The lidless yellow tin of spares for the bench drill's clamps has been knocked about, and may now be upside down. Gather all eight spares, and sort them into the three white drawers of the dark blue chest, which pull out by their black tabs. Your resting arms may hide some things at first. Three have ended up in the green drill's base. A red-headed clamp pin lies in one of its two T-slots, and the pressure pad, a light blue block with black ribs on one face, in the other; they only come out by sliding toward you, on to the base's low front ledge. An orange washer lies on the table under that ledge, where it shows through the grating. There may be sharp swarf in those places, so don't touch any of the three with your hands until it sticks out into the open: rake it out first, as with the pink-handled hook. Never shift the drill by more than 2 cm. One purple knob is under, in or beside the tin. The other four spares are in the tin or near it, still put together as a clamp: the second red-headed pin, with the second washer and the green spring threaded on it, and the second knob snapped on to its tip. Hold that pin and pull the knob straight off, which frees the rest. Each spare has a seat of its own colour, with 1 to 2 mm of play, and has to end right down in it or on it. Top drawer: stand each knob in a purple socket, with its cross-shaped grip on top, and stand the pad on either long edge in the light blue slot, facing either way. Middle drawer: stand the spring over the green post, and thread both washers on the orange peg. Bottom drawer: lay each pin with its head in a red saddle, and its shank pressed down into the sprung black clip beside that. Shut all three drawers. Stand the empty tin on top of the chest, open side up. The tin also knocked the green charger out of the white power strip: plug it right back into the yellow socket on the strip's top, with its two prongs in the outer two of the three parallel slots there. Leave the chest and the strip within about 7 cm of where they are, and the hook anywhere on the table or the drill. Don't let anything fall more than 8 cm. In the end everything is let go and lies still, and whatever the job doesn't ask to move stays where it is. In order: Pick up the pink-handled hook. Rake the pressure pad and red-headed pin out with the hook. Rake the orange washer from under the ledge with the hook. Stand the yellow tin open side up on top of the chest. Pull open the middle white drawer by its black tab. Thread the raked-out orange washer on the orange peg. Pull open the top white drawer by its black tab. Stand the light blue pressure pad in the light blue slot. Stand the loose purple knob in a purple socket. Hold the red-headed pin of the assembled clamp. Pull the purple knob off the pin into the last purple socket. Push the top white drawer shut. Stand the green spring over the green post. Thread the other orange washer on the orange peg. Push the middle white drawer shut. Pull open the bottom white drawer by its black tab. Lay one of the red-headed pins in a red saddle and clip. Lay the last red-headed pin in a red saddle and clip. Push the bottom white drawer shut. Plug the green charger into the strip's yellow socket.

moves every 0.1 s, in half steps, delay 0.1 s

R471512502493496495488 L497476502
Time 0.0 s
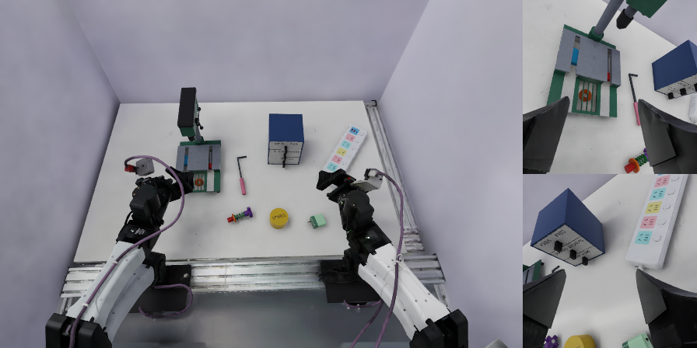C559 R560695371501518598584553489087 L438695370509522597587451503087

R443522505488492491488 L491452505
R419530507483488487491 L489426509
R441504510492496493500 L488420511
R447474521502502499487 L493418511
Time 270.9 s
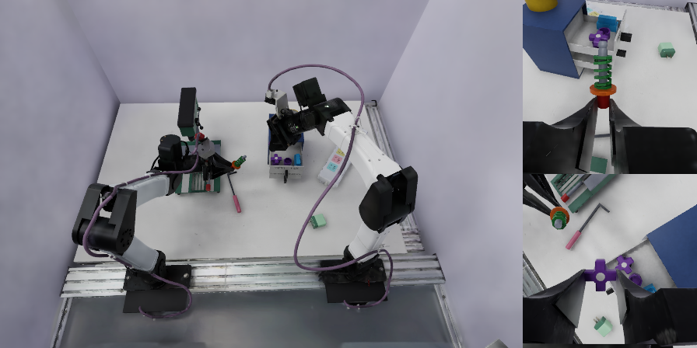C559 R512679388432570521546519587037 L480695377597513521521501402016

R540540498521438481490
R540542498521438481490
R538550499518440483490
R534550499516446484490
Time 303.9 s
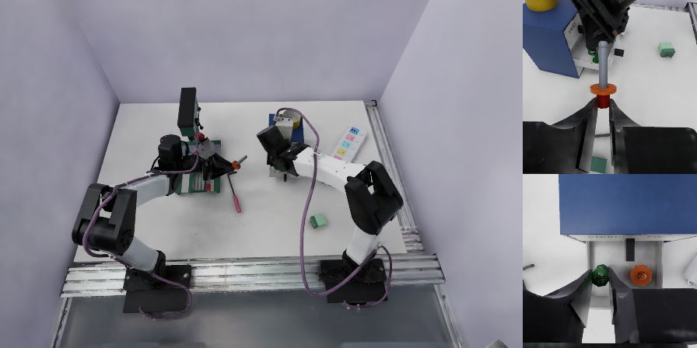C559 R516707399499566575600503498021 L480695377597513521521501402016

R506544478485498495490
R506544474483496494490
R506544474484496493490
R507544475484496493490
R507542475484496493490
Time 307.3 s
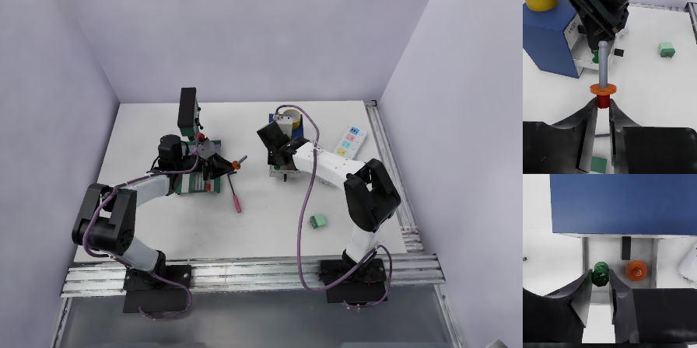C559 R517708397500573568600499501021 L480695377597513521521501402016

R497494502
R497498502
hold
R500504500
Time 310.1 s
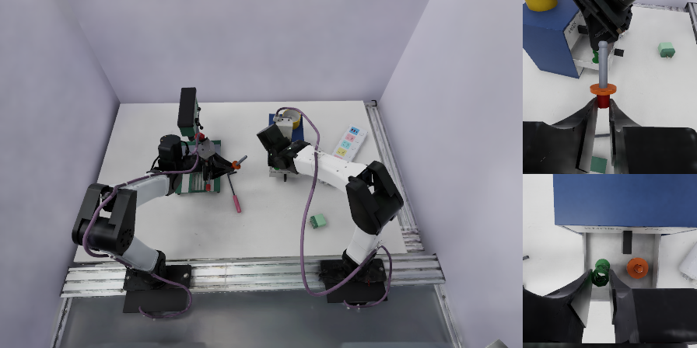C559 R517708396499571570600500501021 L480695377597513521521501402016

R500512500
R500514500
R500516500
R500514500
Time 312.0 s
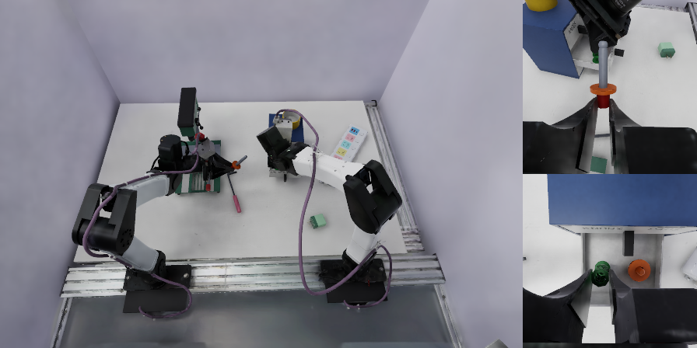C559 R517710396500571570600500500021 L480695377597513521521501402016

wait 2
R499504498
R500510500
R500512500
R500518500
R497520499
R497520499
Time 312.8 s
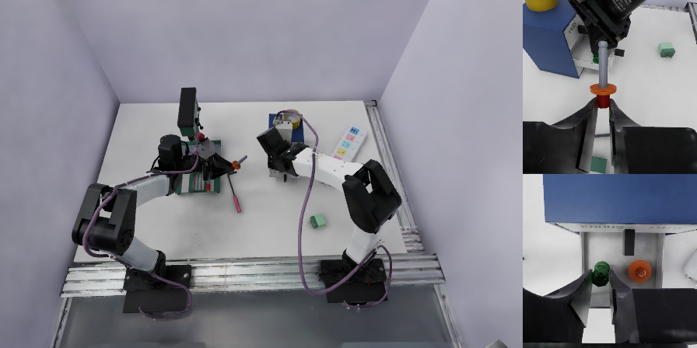C559 R517712396500571570600500500021 L480695377597513521521501402016

R498514501
R500508500
hold
hold
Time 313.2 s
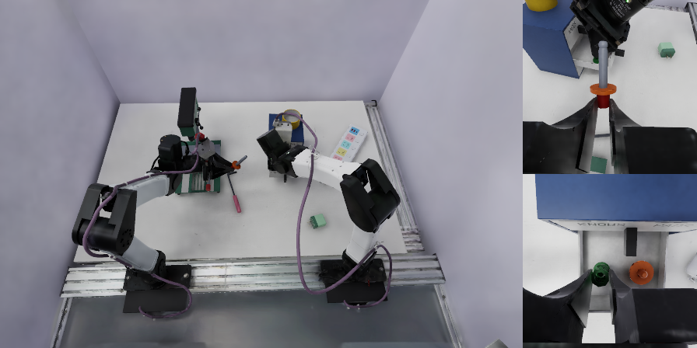C559 R517714396500572570600500500021 L480695377597513521521501402016

hold
hold
R498502501500500500520
R500500500500500500520
R498500501500500500519
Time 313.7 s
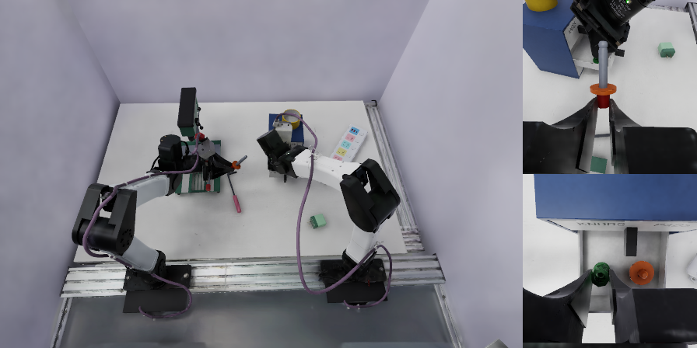C559 R517714396500572570600500500037 L480695377597513521521501402016

hold
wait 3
R500476491
R499456482
R502426467499500505500
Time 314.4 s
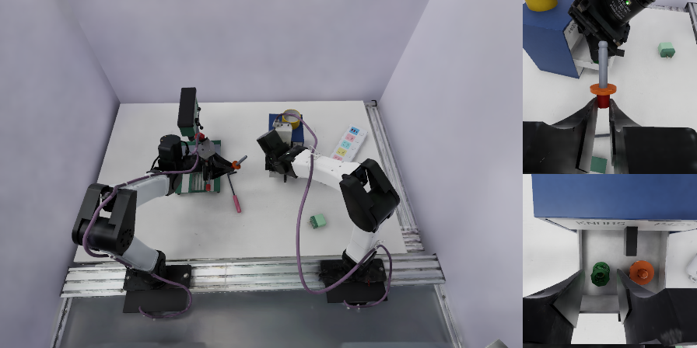C559 R518715395501573569600498501040 L480695377597513521521501402016

R502392455500500512500
R501352442499500526500
R500332431496498534500
R496370445496498530508
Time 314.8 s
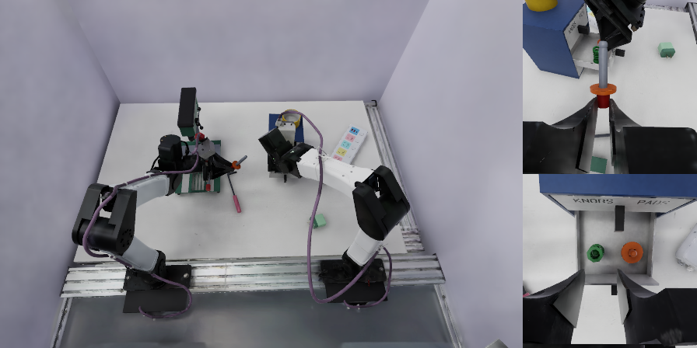C559 R519701388497574567600504501040 L480695377597513521521501402016

R490388441489498534508
R482404436480498537506
R467408434473496545500
R453396437473496554500
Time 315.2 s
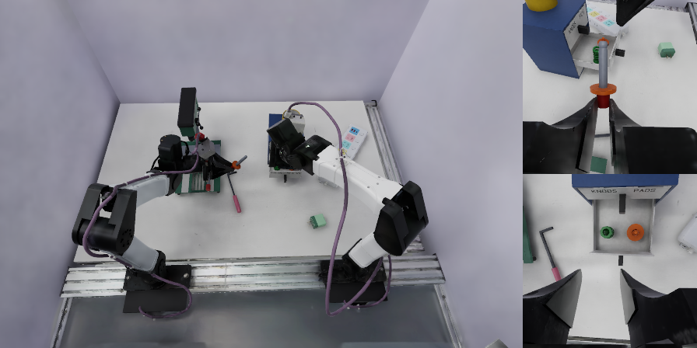C559 R517689380486578561598518501047 L480695377597513521521501402016

R435410447473496557508
R424428456470496556508
R413460473468496553507
R406482489469496550500
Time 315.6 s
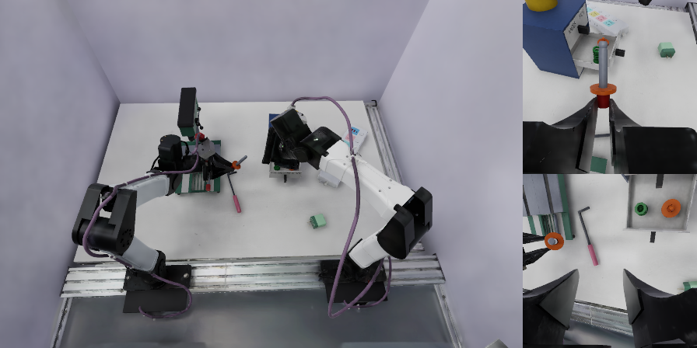C559 R508680374466579551591541499055 L480695377597513521521501402016

R415494500473496541500
R422494512481496536500
R433484520491498533500
R440476525498500529500
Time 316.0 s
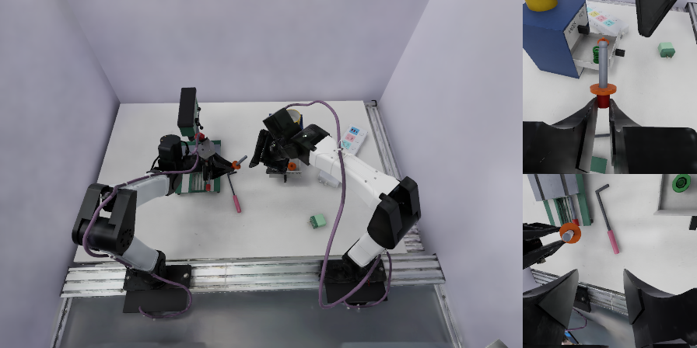C559 R499686373457582538587549493056 L480695377597513521521501402016

R449474527500500525500
R457474525501500522500
R460474523502500520500
R464470523504500519500
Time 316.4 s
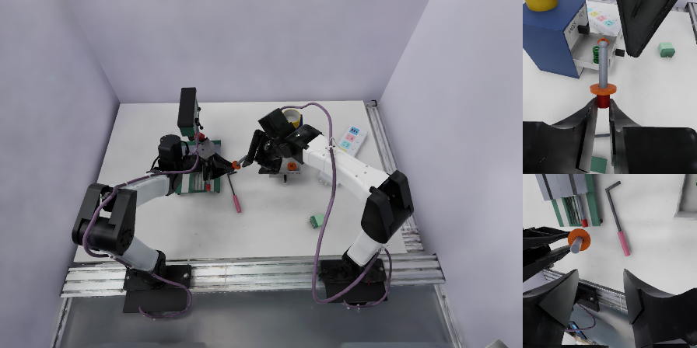C559 R494689375453581536584554491056 L480695377597513521521501402016

R466468522504500519500
R466468522504498519500
R466468522504498519500
R472466520504500516500
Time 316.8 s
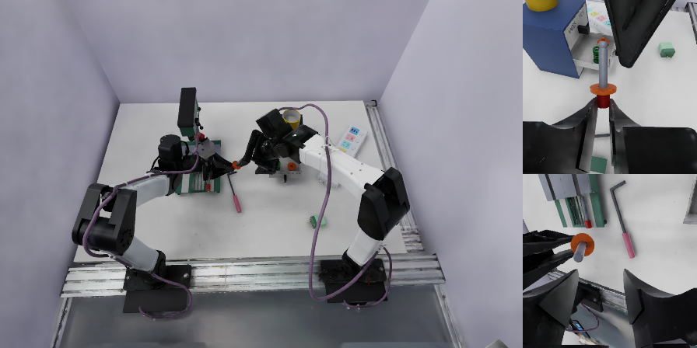C559 R492690376450580534583556490056 L480695377597513521521501402016

R478464517506500515500
R481460515508500514500
R481458515508500514500
R483460514507500512500
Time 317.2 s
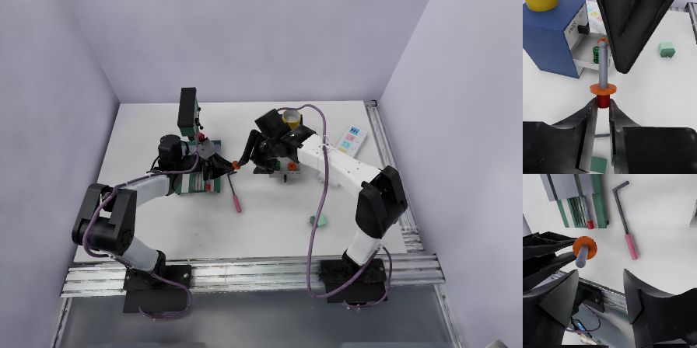C559 R491691376450579534582556490056 L480695377597513521521501402016

R485460513507500512500
R486464512506500510500
R492476509505500509500
R498488504
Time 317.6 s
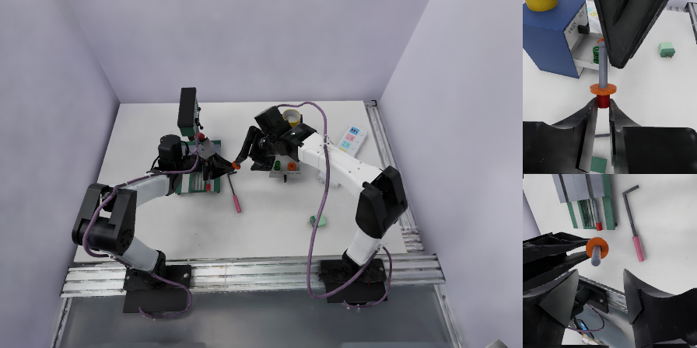C559 R488686378446576536579560492056 L480695377597513521521501402016

R501496502
R504498500
R504498500
R504500500
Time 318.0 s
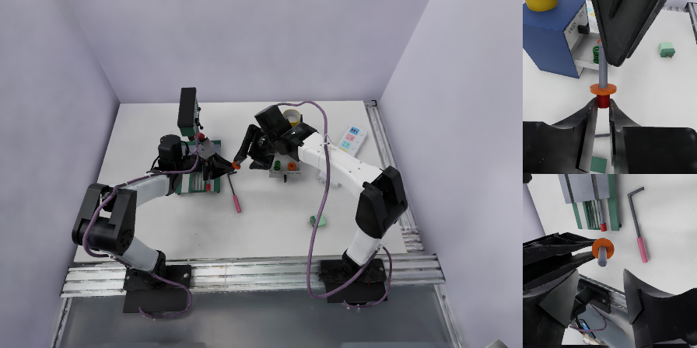C559 R488686378445575536578561492056 L480695377597513521521501402016

R503500498
R503500498
R503500498
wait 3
R493512499498498501491
R483522503499498503491
R477532504498498504493
R480536502
R479544500495498499500
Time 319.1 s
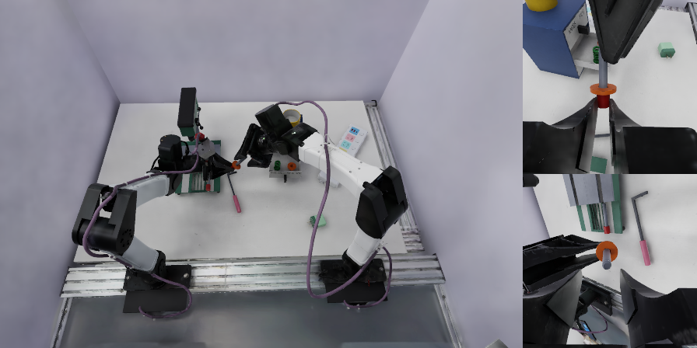C559 R487685379443573538577564493047 L480695377597513521521501402016

R479548500494498497500
R478552501494496497500
R481552499491498496500
R483552498493498495500
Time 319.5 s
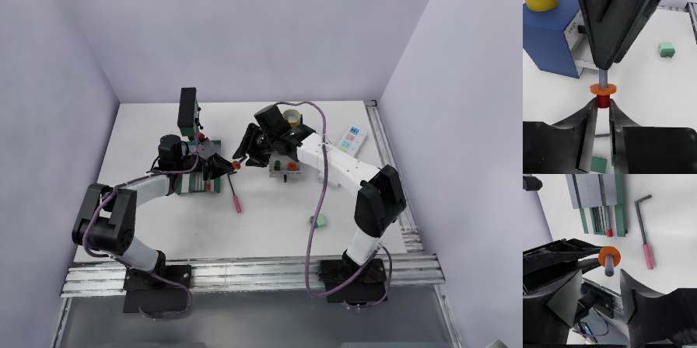C559 R485686381442572539576565493047 L480695377597513521521501402016

R482552497493498495500
R481554499493496495500
R483554498493498495500
R486550496492498493500
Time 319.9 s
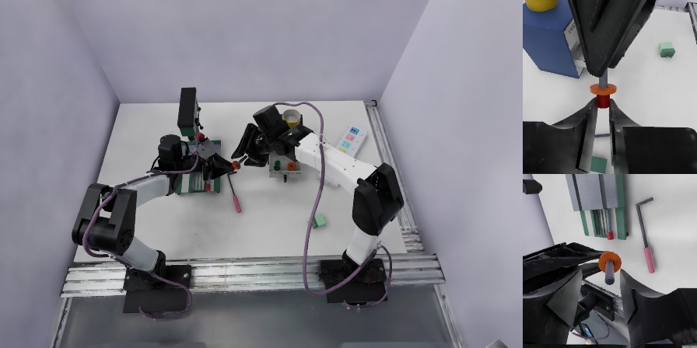C559 R484688382442572539576565493047 L480695377597513521521501402016

R489544493493498495500
R489540493493498495500
R489540493493498495500
R491540492492496493500
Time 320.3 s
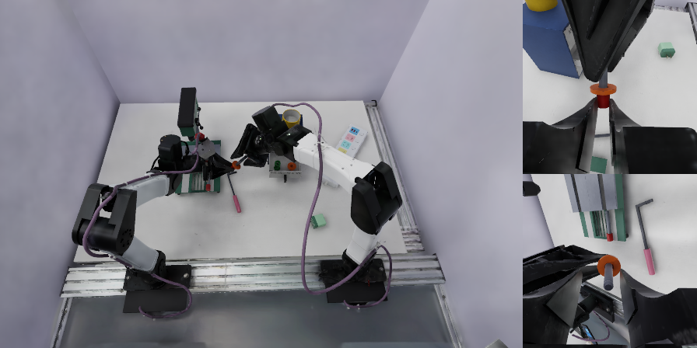C559 R484689382442572539575565492047 L480695377597513521521501402016

R492538491492496493500
R494528490495496496500
R497512490
R499500494
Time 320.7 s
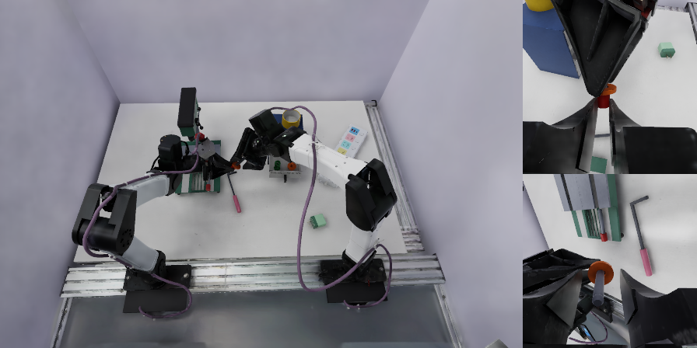C559 R483695381444575535578562491047 L480695377597513521521501402016

R499492498
R499490503
R499490503
R499492503
R499492503
R501492502
R501492502
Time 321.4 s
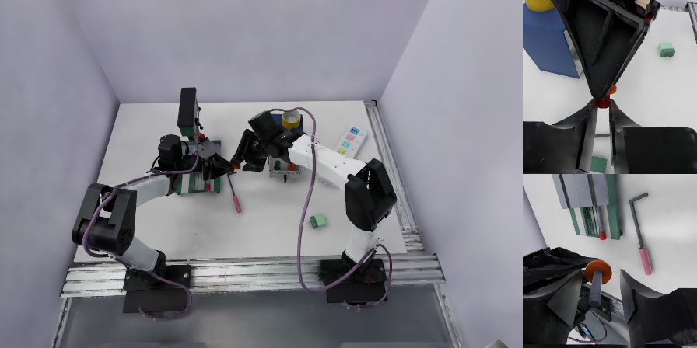C559 R483695381443575535577563491047 L480695377597513521521501402016

R501492502
R501494502
R505492504501502502500
R508492509
R508492509
R506492506
R503494505
R503492505
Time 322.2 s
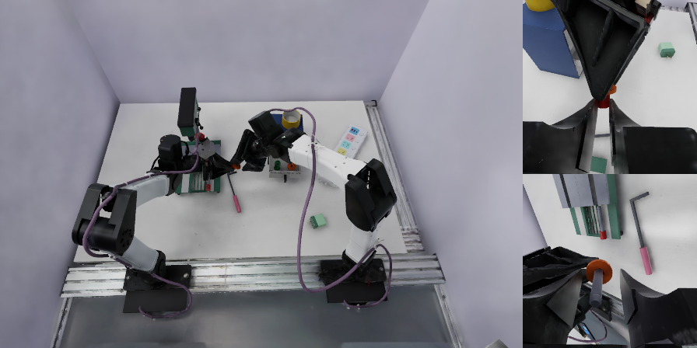C559 R483695381443575535577563491047 L480695377597513521521501402016

R504494507
R506494506
R503494505
R503494505
R503494505
R503494505
R502494503
R501494502
R500494500
R500496500
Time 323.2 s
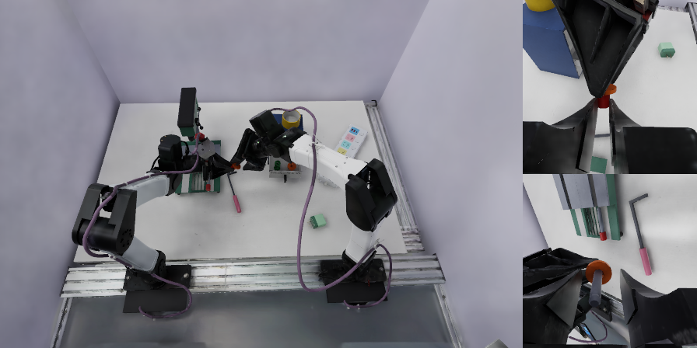C559 R483694381443574535577563491047 L480695377597513521521501402016

hold
hold
hold
R500500500500500500460
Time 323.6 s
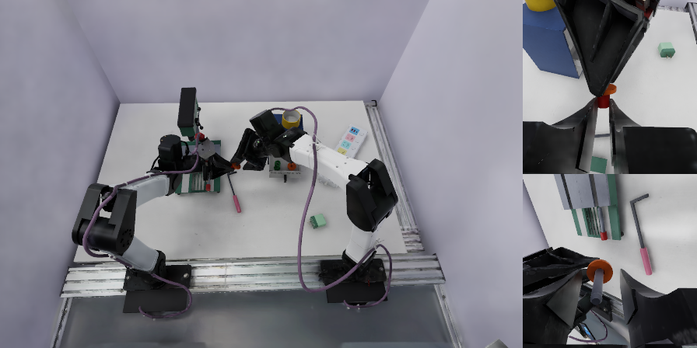C559 R483694381443574535577563491047 L480695377597513521521501402016

R498500501500500500460
R500500500500500500464
R501502502501502497470
R501502502501502497470
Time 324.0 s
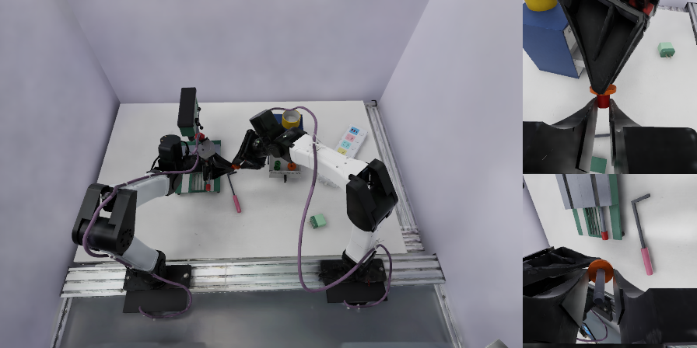C559 R483693381442574535576564491031 L480695377597513521521501402016

R501502502501502497470
hold
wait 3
R515484503
R529466506
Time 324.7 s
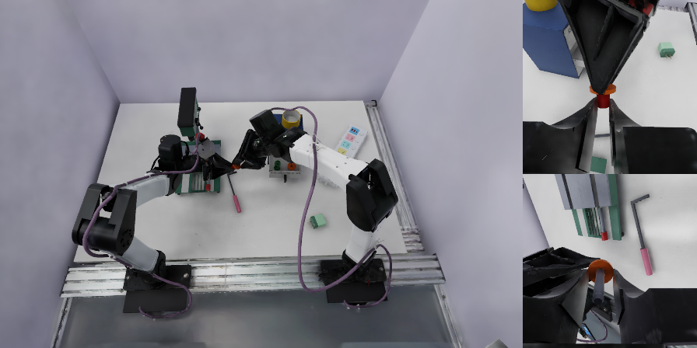C559 R483694381443574535577563491031 L480695377597513521521501402016

R543452510
R553438511
R556436510
R554438510
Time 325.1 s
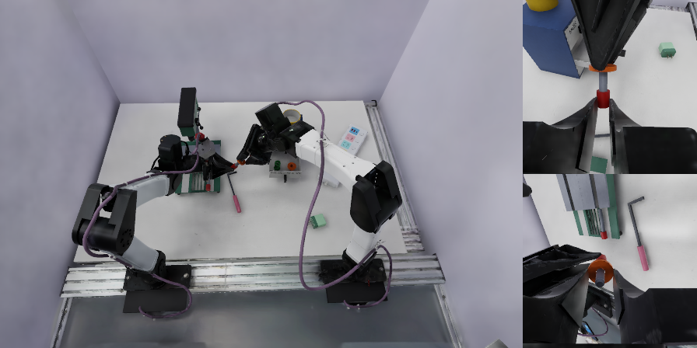C559 R489686383444574536577563490031 L480695377597513522522501402016

R537458504
R522476502
R537488500500494484490
R558490504503492468490
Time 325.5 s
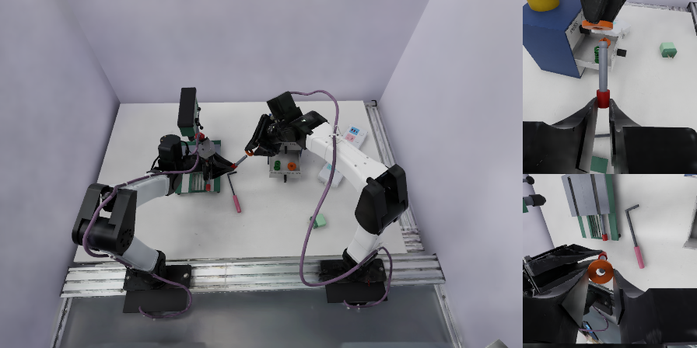C559 R494681385445575538578562491031 L480695378597513522522501402016

R581500516507494455490
R596530523508496445490
R602574522504498438490
R601596520500498436490
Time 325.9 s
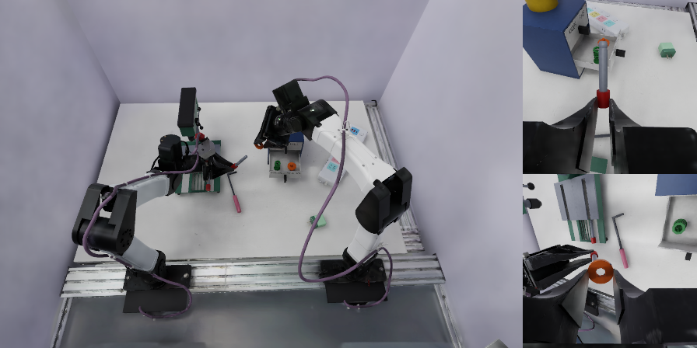C559 R505676388458579544588548497031 L480695377597513521521501402016

R580586519500498447490
R577590518499498450490
R578600515499498450490
R577608514498500453490
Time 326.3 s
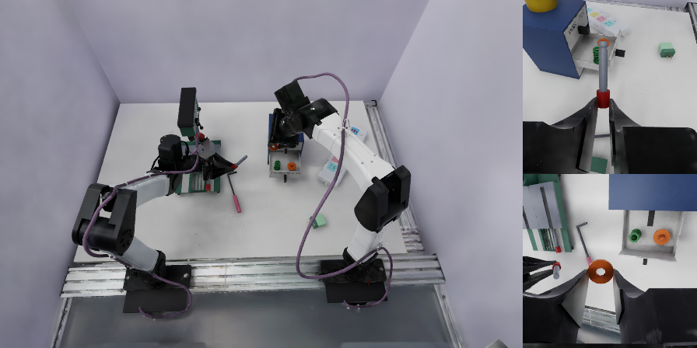C559 R515682391475584547596529501031 L480695377597513521521501402016

R573614516498500455490
R563604522502500462490
R554596522505500468490
R547588522503500473490
